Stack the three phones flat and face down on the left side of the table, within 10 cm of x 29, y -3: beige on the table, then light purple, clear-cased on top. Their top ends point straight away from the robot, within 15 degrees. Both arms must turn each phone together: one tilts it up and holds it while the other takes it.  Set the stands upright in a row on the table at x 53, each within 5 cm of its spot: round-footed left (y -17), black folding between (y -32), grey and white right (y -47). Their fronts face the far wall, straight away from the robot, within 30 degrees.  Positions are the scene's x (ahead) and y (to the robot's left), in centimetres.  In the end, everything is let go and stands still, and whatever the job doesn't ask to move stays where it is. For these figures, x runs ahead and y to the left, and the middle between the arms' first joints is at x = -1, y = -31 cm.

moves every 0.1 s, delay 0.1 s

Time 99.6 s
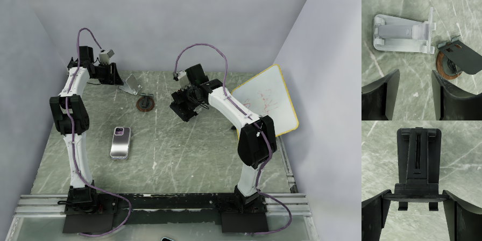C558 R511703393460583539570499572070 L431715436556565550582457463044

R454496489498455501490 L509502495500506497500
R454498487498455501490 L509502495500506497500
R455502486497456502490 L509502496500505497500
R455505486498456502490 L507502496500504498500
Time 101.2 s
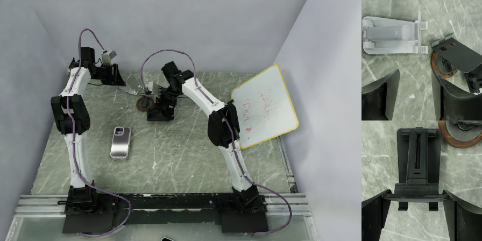C558 R487718398445584502500498600070 L434716435561563547579455458044

R490498487497496503490
R492497490498497502490 L499499501
R496497494 L499498501
R500497497 L499498501
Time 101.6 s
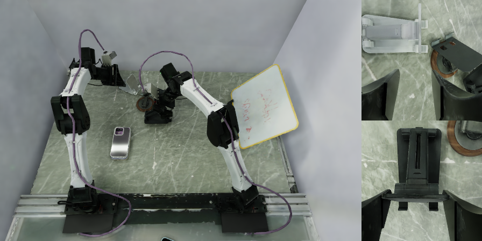C558 R484719395443582497496501600070 L434716435561563547579455458044

R503497500 L499498501
R504498501 L499498501
R503497502 L499498501
R503497502 L500498501
R503497501 L500498501
R503497501
R502497501 L499498501
R501497500 L499498501
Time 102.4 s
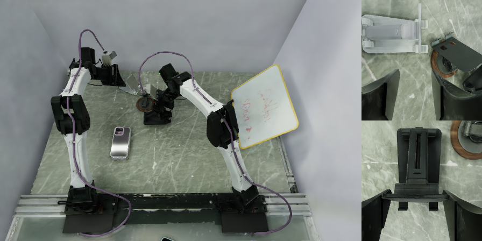C558 R484719395443582497496501600070 L434716435561563547579455458044

R501497501
R500497501
R500497502
R500497502
